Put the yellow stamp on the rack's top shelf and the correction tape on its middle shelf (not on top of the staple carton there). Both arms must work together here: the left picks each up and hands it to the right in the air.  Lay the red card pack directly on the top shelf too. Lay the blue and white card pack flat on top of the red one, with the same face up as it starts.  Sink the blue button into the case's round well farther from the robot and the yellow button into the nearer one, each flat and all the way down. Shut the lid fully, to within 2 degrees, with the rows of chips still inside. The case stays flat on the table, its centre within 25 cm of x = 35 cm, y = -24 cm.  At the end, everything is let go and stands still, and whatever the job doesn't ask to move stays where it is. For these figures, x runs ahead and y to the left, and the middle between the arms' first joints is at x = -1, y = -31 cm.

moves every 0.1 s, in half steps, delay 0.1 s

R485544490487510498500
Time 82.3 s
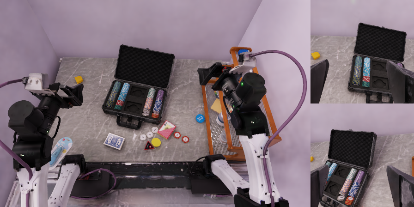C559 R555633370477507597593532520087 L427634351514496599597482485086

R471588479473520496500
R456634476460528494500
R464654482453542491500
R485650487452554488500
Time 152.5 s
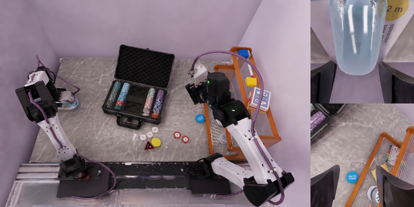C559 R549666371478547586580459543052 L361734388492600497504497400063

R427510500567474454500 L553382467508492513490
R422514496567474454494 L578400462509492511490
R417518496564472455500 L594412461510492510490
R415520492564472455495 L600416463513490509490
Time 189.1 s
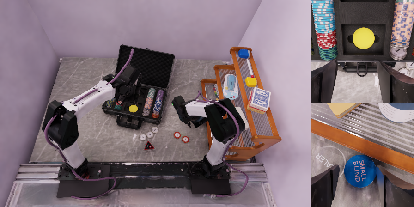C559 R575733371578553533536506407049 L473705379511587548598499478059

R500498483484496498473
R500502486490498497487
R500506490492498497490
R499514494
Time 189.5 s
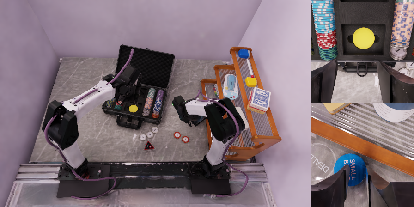C559 R575734369578555531537500407023 L473705379511587548598499478059

R496514495
R493516495
R483512496498500503500
R473510496499500504500
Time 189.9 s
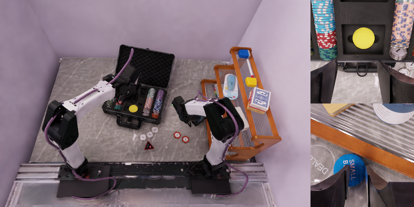C559 R576734369579552531537499407022 L473705379511587548598499478059

R466508489500500507500
R460508484499500509500
R455510478497500510500
R451510475496500509500
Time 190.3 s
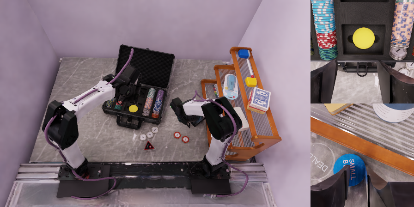C559 R574734368580550533538500407022 L473705379511587548598499478059

R458498480497502510500
R463486486500502514500
R473480490500504514509
R479474495501502513509
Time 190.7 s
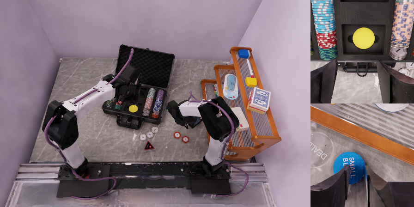C559 R571734366580551532538500407023 L473705379511587548598499478059

R483468500502502511526
R484464506503500510520
R490464507503500507534
R493464510503498502521
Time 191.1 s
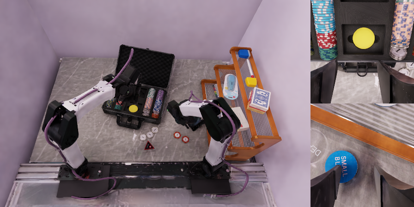C559 R570734364578555529536498407051 L473705379511587548598499478059

R496464512504498501514
R495464514507498500500
R494464515507498500500
R494464515507498500500
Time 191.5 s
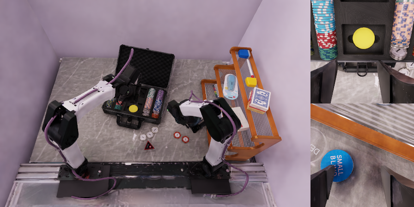C559 R570734363578556528536497407069 L473705379511587548598499478059

R494464515507498500500
R494464515507498500500
R495468514507498500500
R497476510
R500488503
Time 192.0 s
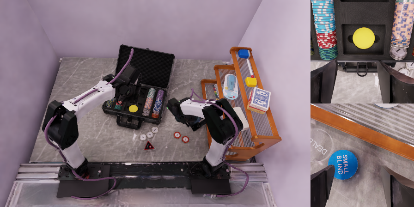C559 R569730365577556530536500407069 L473705379511587548598499478059

R502496501
hold
R502500504
R502500504
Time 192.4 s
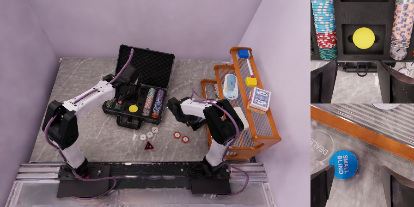C559 R569729365577556530536500407069 L473705379511587548598499478059

R502500504
R502500504
hold
hold
hold
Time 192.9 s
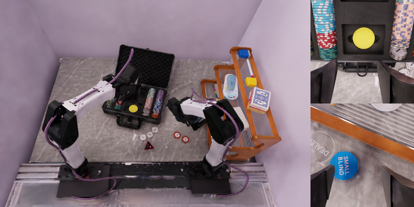C559 R570729365578555530536500407069 L473705379511587548598499478059

hold
R500504507502488501500
R499506512502478501500
R500506517502468501500
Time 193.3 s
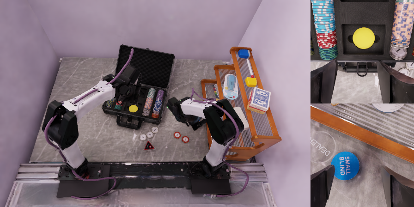C559 R569729366577555532539499408069 L473705379511587548598499478059

R498502523502464501500
R497500532504462501500
R495502535504462501500
R496504534503462500500
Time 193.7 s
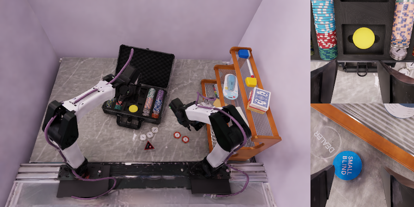C559 R570730367570555545555499417069 L473705379511587548598499478059

R492502536503462502500
R491510530503470502500
R489518522499478504500
R487526515498484506500
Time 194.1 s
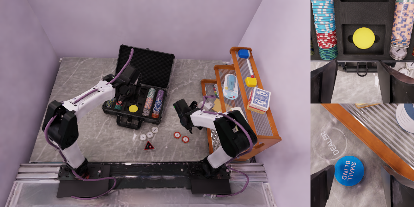C559 R571731370565553554565496424069 L473705379511587548598499478059

R489530509497490508500
R490536503497494508500
R490536500497496508500
R489530505500496510500
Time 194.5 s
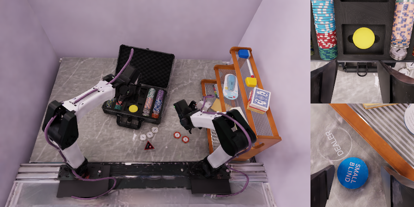C559 R571733372564552556568495427069 L473705379511587548598499478059

R486524510504496512500
R486520510504496512500
R487518505502498511500
R490518500499498512500
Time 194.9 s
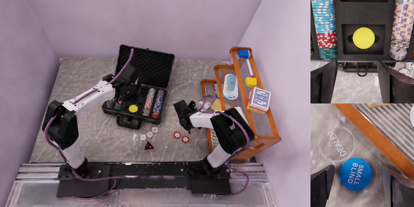C559 R570734373563552558569497427069 L473705379511587548598499478059

R491518499497498510500
R491518499497498510500
R491516499497498510500
R492516497499498509500
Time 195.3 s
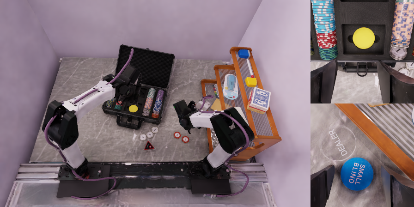C559 R569734373562553558569498428069 L473705379511587548598499478059

R495512497500498507500
R497508498
R498504499
R500504497
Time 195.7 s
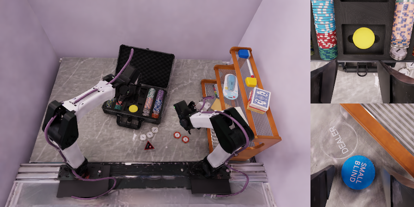C559 R569735373561554558570499428069 L473705379511587548598499478059

R500504497
R500504497
R500504497
R500504497
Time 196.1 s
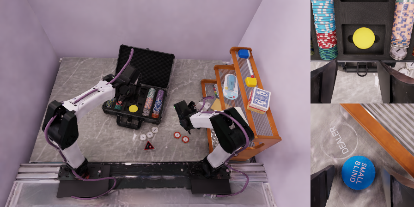C559 R569735373560554559570500428069 L473705379511587548598499478059

R500504497
R500504497
R500504497
R500504497
R500504497497500500470
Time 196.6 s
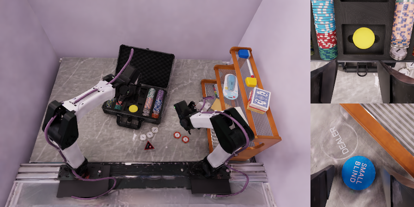C559 R569735373560554559570500428069 L473705379511587548598500478059

R498504496497500500470
R497504498499500502478
R495504497499500502490
R495504497499500502490
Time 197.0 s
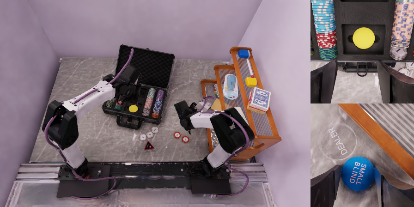C559 R569735373561554558569500428049 L473705379511587548598500478059

R495504497499500502490
R495504497
R495504497
R495504497
R495504497
R495504497
R495504497
R495504497
R497504498
R497504498
R497504498
R497504498
R497504498
R497504498
R493474503500500503490 L480496528503504482500
R493444507504500505490 L460490557507506466500
R492410504 L447494582509510450507
R495376511506500502490 L442486606514512439507
R486354517506498499490 L464458617526522432509
